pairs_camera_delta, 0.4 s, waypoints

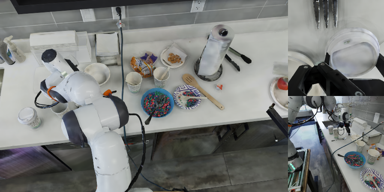R -398 -72 1401, 2 30 96, -100 -7 5, 76. Camera 1268, 1 -46 -89

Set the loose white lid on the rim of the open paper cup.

position x=-1 y=-8 z=-21 rotation rx=+0.2 ry=-0.9 rz=+0.2 grip=-12
